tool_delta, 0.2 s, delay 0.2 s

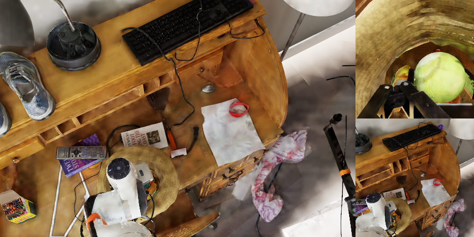R -170 1316 271, 1 100 -2, -95 2 32, 62. Camera 1403, 0 91 40, 100 0 0

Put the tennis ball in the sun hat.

R499500508498498500461
